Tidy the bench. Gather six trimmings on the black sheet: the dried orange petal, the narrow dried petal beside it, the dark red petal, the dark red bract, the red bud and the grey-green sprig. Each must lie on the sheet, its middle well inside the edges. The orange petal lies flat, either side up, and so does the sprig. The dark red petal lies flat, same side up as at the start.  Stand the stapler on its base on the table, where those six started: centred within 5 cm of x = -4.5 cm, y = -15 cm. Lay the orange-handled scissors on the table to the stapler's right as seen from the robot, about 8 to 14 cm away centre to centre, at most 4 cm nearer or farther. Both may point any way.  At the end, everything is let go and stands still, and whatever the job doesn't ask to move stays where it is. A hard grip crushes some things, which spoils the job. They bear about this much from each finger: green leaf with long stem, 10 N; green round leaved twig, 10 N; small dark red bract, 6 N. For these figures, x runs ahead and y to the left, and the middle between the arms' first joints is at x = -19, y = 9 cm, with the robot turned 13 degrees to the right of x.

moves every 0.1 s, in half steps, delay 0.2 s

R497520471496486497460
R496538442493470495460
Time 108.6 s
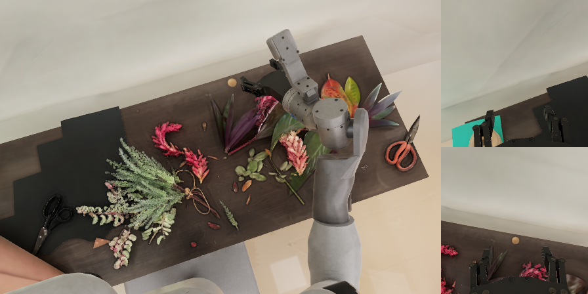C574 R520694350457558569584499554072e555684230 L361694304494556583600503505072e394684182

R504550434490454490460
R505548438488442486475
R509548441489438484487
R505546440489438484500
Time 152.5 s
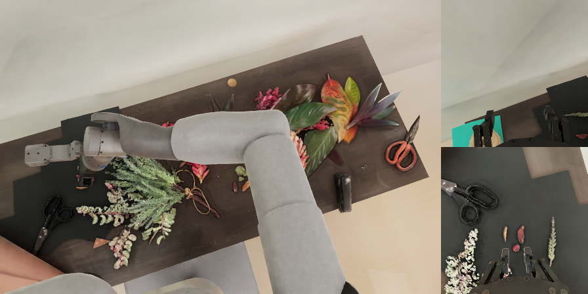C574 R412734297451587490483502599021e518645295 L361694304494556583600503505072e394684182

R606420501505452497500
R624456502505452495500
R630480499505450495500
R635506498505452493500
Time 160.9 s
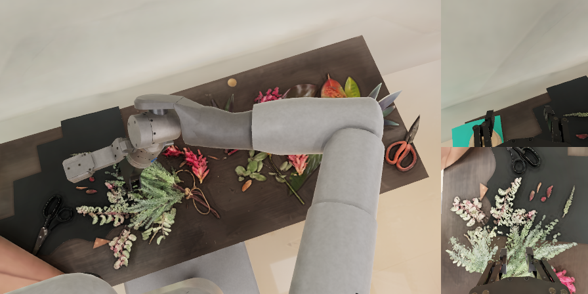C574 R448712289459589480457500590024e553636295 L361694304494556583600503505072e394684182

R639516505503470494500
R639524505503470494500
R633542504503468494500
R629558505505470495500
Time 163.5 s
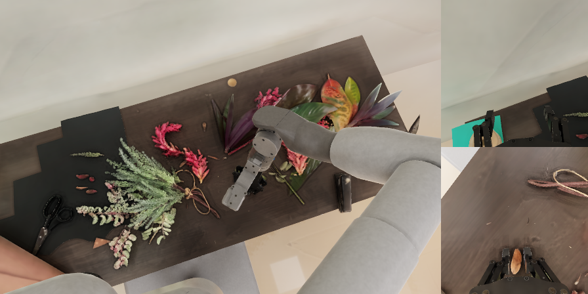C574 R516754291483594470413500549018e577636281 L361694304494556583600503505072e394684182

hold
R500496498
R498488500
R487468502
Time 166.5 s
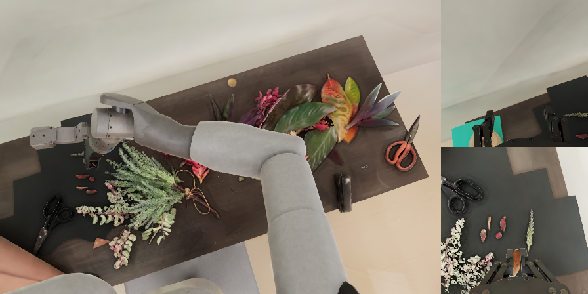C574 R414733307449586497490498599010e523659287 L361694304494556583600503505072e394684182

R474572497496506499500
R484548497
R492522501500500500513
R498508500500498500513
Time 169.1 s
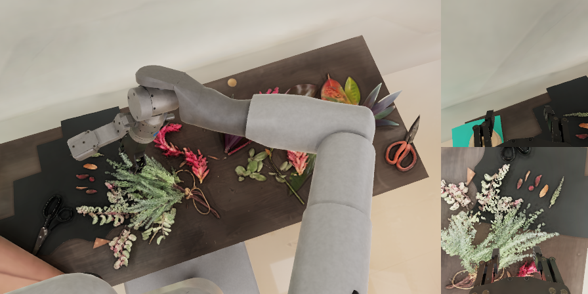C574 R450712301464591480451500587048e550640294 L361694304494556583600503505072e394684182

R642516489506466491500
R640516489505466493500
R641516487505466493500
R641514487505466493500
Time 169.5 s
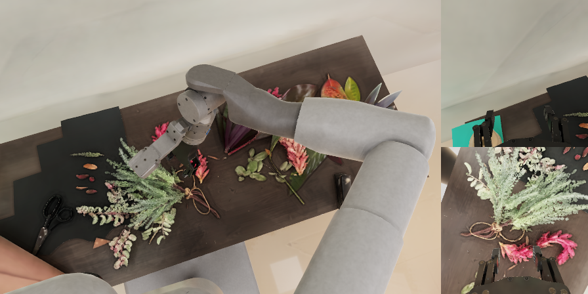C574 R479715298475593475429500570048e568634288 L361694304494556583600503505072e394684182

R639514484505466495500
R641516485507466495500
R641516483507468495500
R639514482507468495500
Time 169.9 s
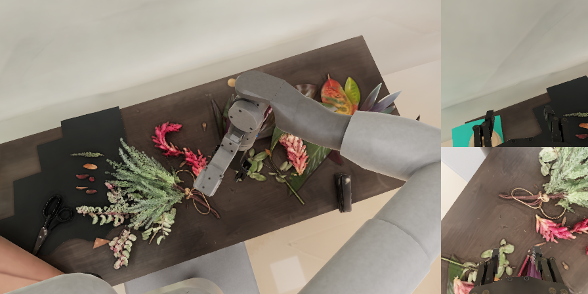C574 R508719295485596474412499548048e583627277 L361694304494556583600503505072e394684182

R641516483507466495500
R639518482507466497500
R640520480507468497500
R640524480505470497500
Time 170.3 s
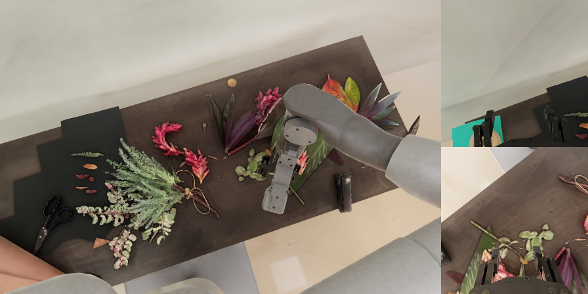C574 R536722293495597478402499522048e594621263 L361694304494556583600503505072e394684182

R640530480505472497500
R631540481502482498500
R626544480500492498500
R599540483
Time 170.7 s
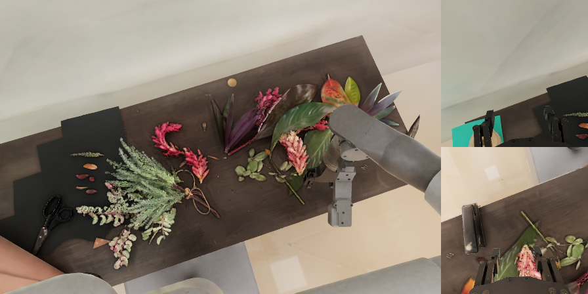C574 R564728290500599483400500497048e599615250 L361694304494556583600503505072e394684182

R572534484
R538518495
R515506497
hold
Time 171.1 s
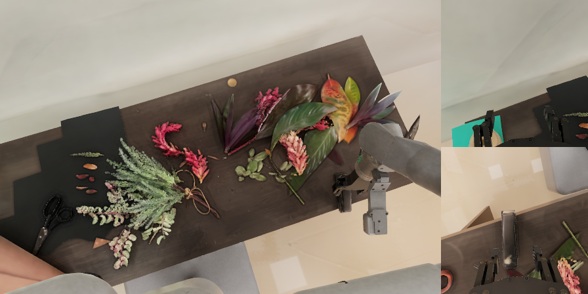C574 R581735287501599483400500495048e600614247 L361694304494556583600503505072e394684182

hold
R505524505
R508548510500500502500
R508562503
R506566499
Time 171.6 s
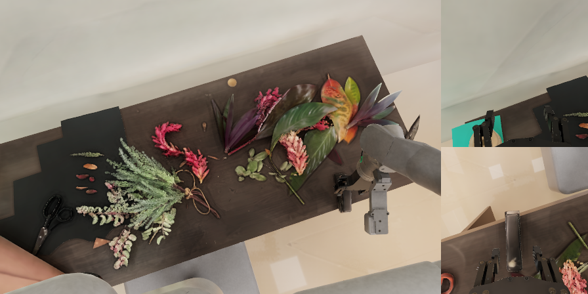C574 R582739288501599483400500495048e600615249 L361694304494556583600503505072e394684182

R503552494
R505536495
R504516499498502498464
R502504498498502500464
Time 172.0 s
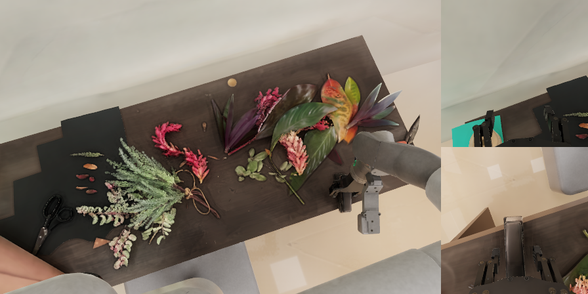C574 R583750288500599483400499495048e597620256 L361694304494556583600503505072e394684182

R502500500500500500477
R504500501500500500490
R502500500500500500490
R502500500500500498490
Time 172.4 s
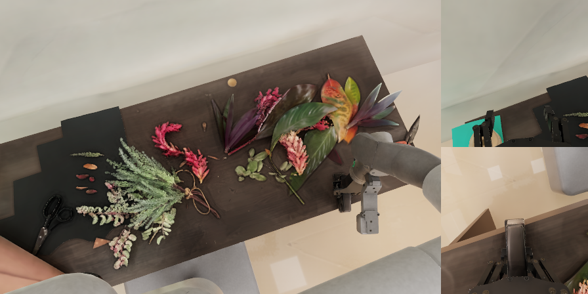C574 R583752288500598482400499496024e597621257 L361694304494556583600503505072e394684182

R502492500
R500484500
R500460502
R499440504
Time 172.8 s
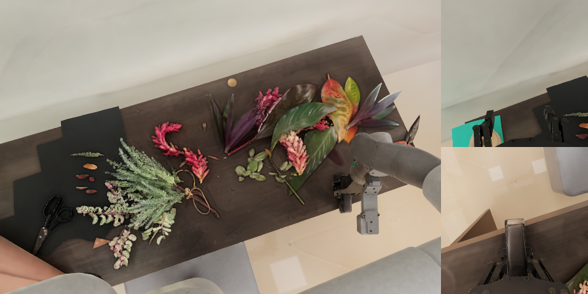C574 R583751288501598482400500495024e597620257 L361694304494556583600503505072e394684182

R499460508
R499486508
hold
hold
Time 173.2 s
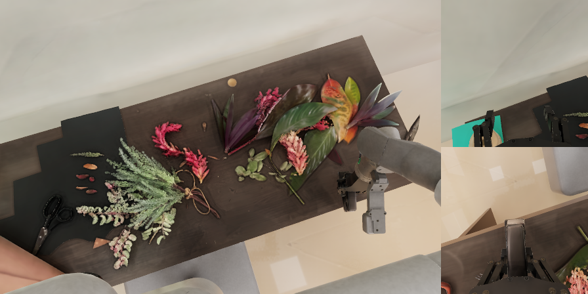C574 R583743288501598482400500495024e599617252 L361694304494556583600503505072e394684182

hold
R461480491502512502490
R422464480502524502490
R393472475500544502490
R383484473500562500490
R380494468500566500490
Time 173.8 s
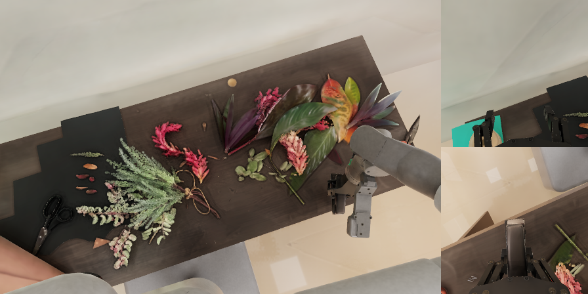C574 R573739285498598483401500511024e599615250 L361694304494556583600503505072e394684182

R376498466500566502490
R377500462498566502490
R377500460498566502490
R375500459498566502490
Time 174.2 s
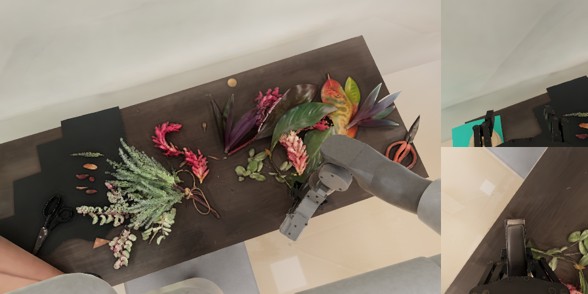C574 R548737280490599487420499560024e599617252 L361694304494556583600503505072e394684182

R375500459498566502490
R377514460500562502490
R379528458500560502490
R409548465498532502490e455598537
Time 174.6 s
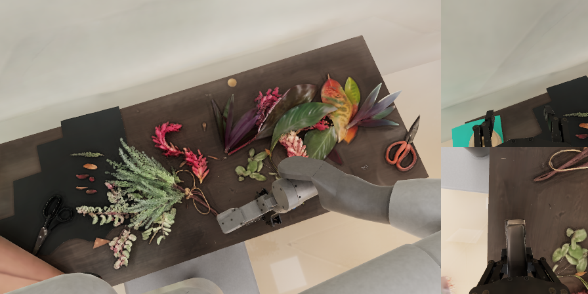C574 R526737275484599493456499590024e596622259 L361694304494556583600503505072e394684182

R436562472496508501490e458592519
R467554480
R482538487
R494520497500500500518
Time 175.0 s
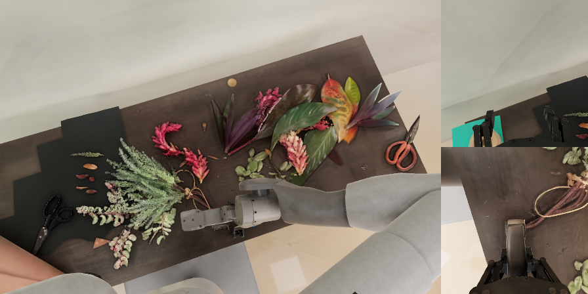C574 R506747269482598498483499599024e587640268 L361694304494556583600503505072e394684182

R498506498500500500518
R500500498500500500512
hold
hold
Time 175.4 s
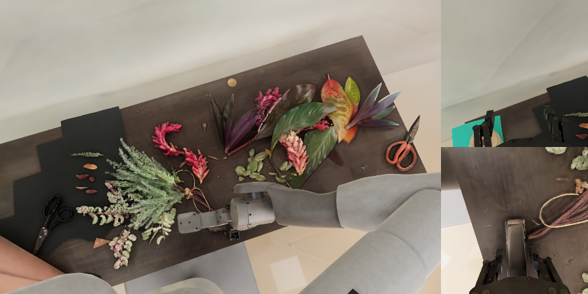C574 R505751268482598497483499599039e585643269 L361694304494556583600503505072e394684182

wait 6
R500454500
R500406500
R532406524
R570430543502504500500
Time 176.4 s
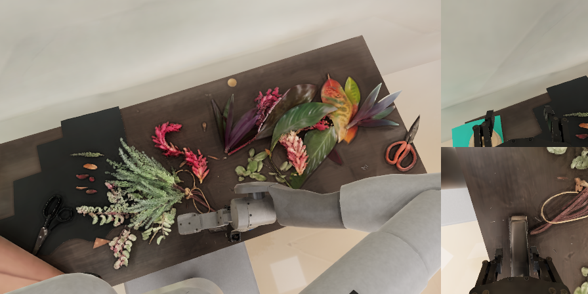C574 R505745267483598497483501599040e587639267 L361694304494556583600503505072e394684182

R607460558502530498500
R619478564502550498500
R632492566503562496509
R630498566502568498509
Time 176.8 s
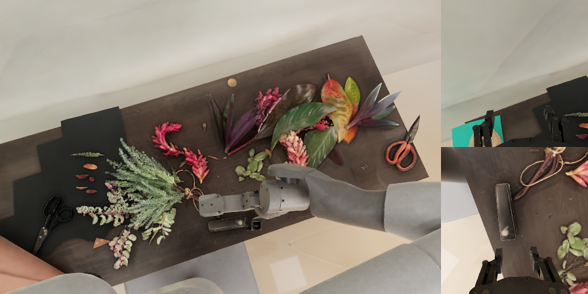C574 R520732275481598499497501600040e596623258 L361694304494556583600503505072e394684182

R635502565501572496505
R635502563501572496500
R633500564502570498485
R633500564500570498485e499472486
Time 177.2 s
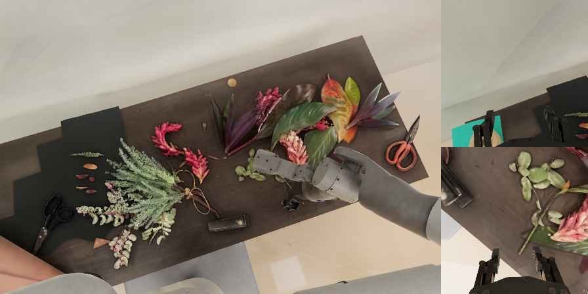C574 R546732288484598508546501589048e600610246 L361694304494556583600503505072e394684182

R633498564501570496491e498480498
R635500561501570496500
R633500560500570498500
R633498564502570498500
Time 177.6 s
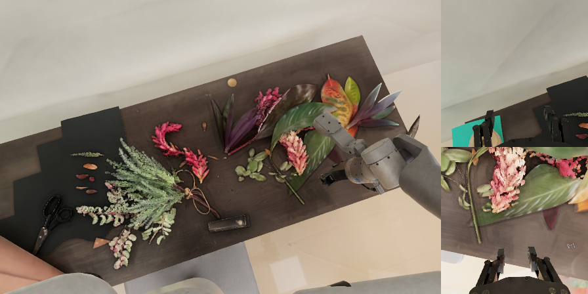C574 R572731300490598514585501553034e600605243 L361694304494556583600503505072e394684182

R629500564502570498500
R629500562500568498500
R629500564500568498500
R626500565500568498500
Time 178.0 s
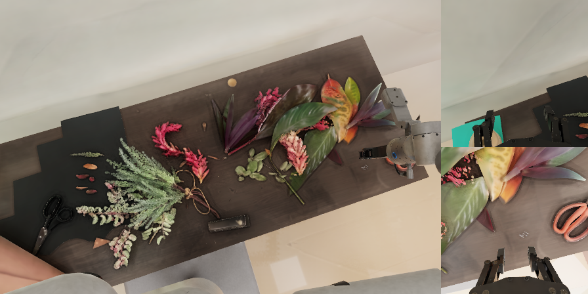C574 R599731312499599517600500503034e600609245 L361694304494556583600503505072e394684182

R613524561502550498500
R604548557502532498500
R567560532500516500500
R542558518
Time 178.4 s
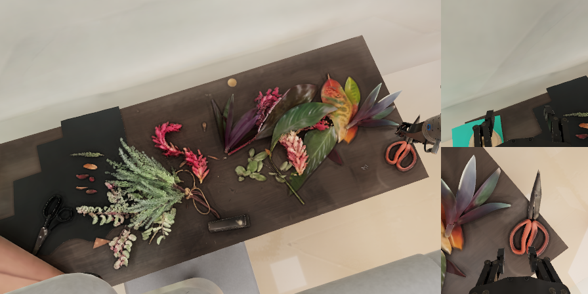C574 R623734325506598516592500462034e598618254 L361694304494556583600503505072e394684182

R520536504
R508512499
hold
hold
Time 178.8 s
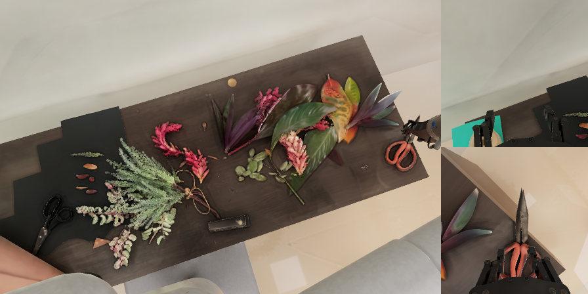C574 R631743328507598516591500458034e593629263 L361694304494556583600503505072e394684182

hold
R502504502
R506508503500502500500
R508510503
R508510503
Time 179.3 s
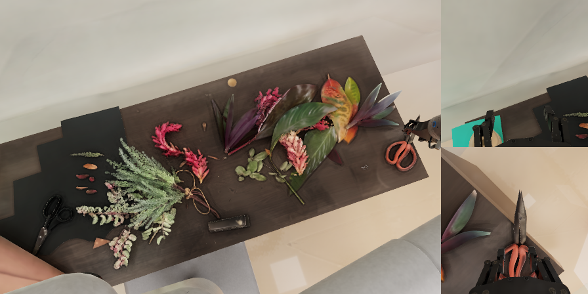C574 R631744328507598516590500457034e592630263 L361694304494556583600503505072e394684182

R506510503498502500500
R504506501
R502508500
R504510501500502500500
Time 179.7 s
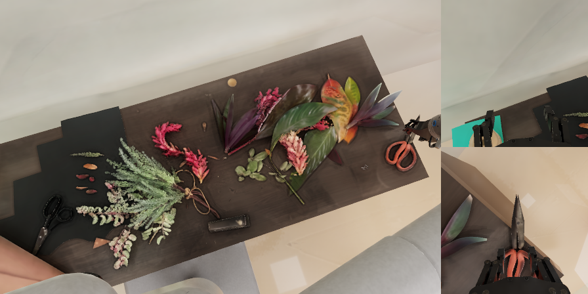C574 R633746329508598516590500456034e591633265 L361694304494556583600503505072e394684182

R504512501
R504512501
R504512499498502500500
R502512498
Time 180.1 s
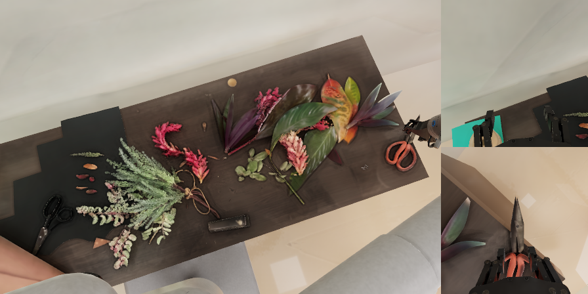C574 R633747329508598516589500455034e589636267 L361694304494556583600503505072e394684182

R502514500
R500514500
R500514498
R500512498
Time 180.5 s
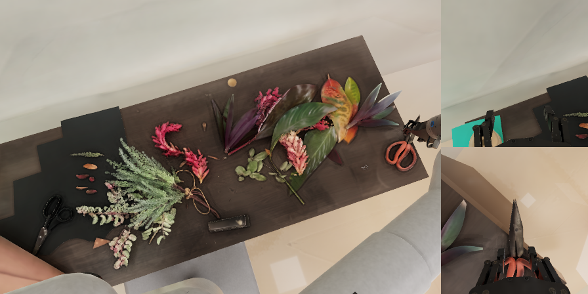C574 R634750330508599515589500455034e586639269 L361694304494556583600503505072e394684182

R500512498
R500510498
R500508498
R500506498
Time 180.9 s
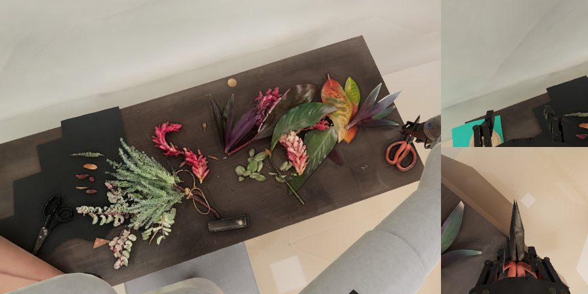C574 R634752330508599515589500455034e584643270 L361694304494556583600503505072e394684182

R500508498
R500508498
R500508498e496508499
R500508498e496506499
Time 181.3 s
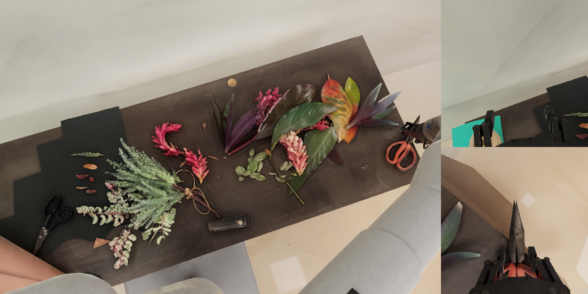C574 R634753330508599515589500455034e582645271 L361694304494556583600503505072e394684182

R500500500
R500500500
hold
hold
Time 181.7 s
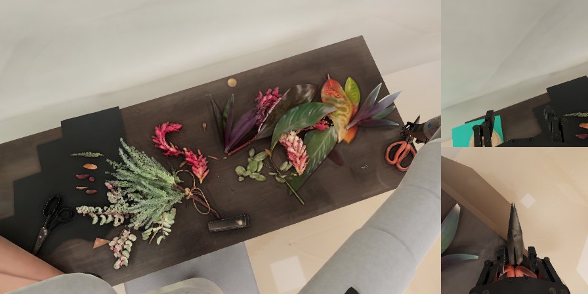C574 R635754330508598515589500454034e579648272 L361694304494556583600503505072e394684182

R498502500502500500476
R498502500502500500476e509492496
R500500498500500500486
R500500500500500500490
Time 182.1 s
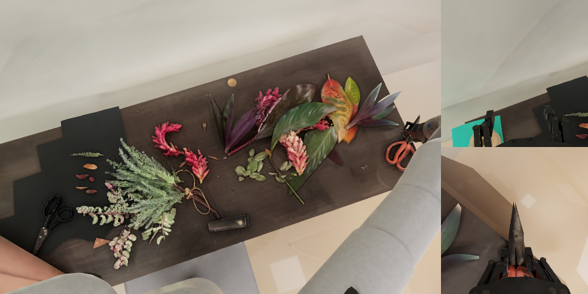C574 R634754330508598516589500455022e579648272 L361694304494556583600503505072e394684182

R500492500500500500490
R500484500500500500490
R499458504
R497440506
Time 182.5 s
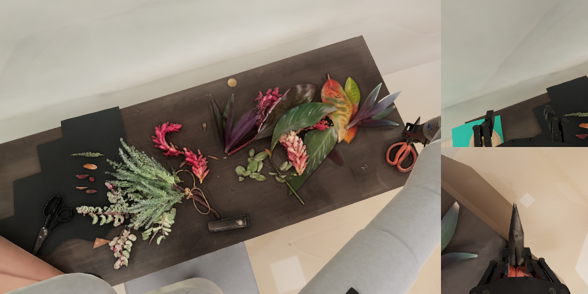C574 R635753329508599515589499455021e582645271 L361694304494556583600503505072e394684182

R499456506
R495484505
R493498503
hold
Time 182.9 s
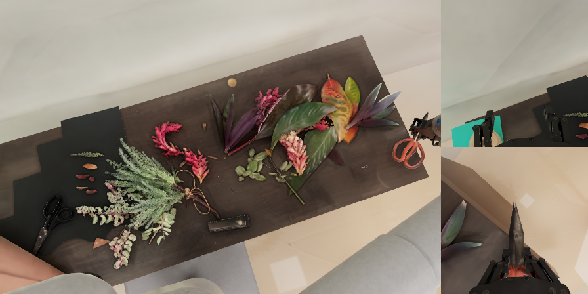C574 R635745329509598515589499455021e589635267 L361694304494556583600503505072e394684182

hold
hold
hold
hold
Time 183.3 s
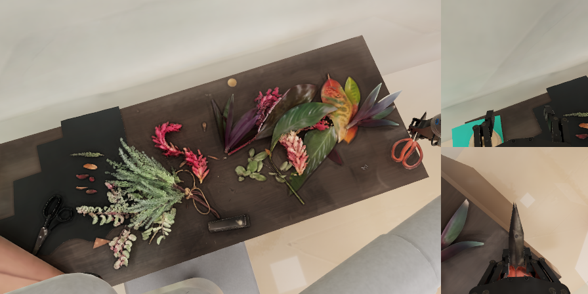C574 R634745330508599515589500455021e589635267 L361694304494556583600503505072e394684182

hold
hold
R473470489
R449440477
R413440462502482502490
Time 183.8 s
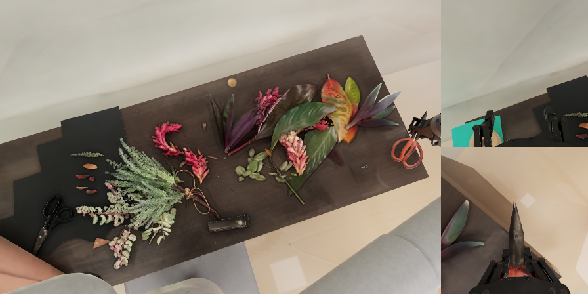C574 R634744329509598515589499454021e590633265 L361694304494556583600503505072e394684182

R384460453500464502490
R370484444498446502490
R372494445500434502490
R371502436497430504490
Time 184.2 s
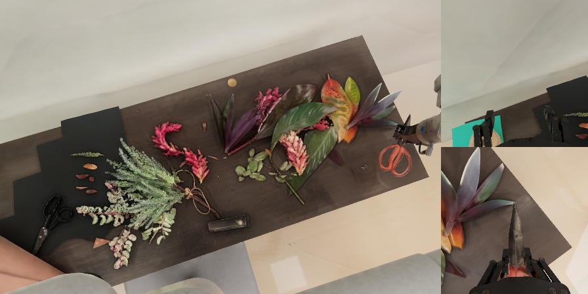C574 R616734322507598517596499471021e599616252 L361694304494556583600503505072e394684182

R375504437498430502490
R375504437498432502490
R373502437498432502490
R375502437498432502490
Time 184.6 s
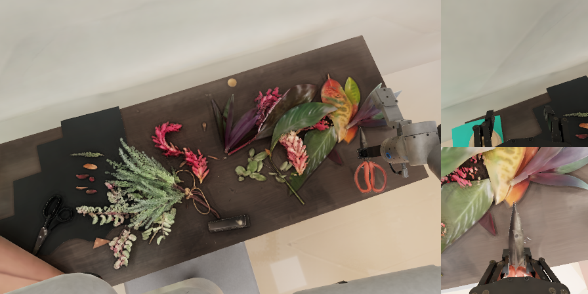C574 R591734311497598518597499522021e600609246 L361694304494556583600503505072e394684182

R373502439498432502490e496492511
R374502441498432502490e496500520
R374504435496430501490
R372508434495432503490
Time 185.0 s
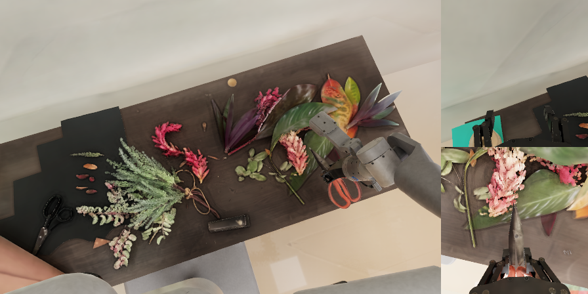C574 R566734300490598515574498567021e600607246 L361694304494556583600503505072e394684182

R371510438497432504490
R382538444498444502490
R391566448498456502490
R426576460497476504490
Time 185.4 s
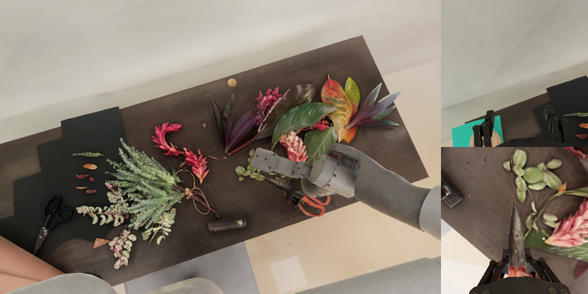C574 R541736288485599507532498595021e599614251 L361694304494556583600503505072e394684182

R456576472496494501490
R484558487
R488540488
R499520494500500500514
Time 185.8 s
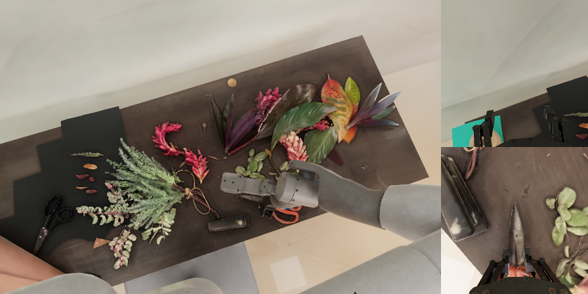C574 R528750282483598504518499598021e595630258 L361694304494556583600503505072e394684182

R499508494500500502512
R501504496498500500508
R503504496
hold
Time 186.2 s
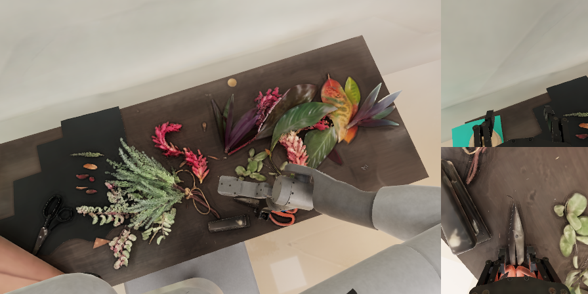C574 R527753282483598504518499598031e594634259 L361694304494556583600503505072e394684182

hold
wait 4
R500472498
R500444498
R501416516504500509500
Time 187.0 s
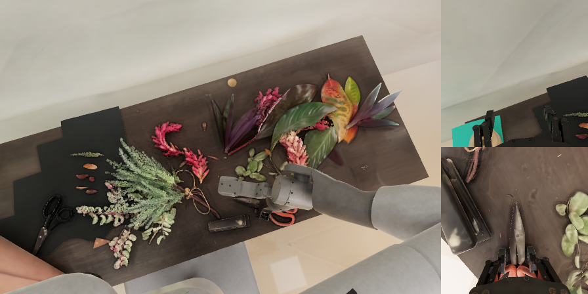C574 R527753281483599503518500598031e594633259 L361694304494556583600503505072e394684182

R503404527505500517500
R517408562508500526500
R522418591510500534500
R537432610510502536500
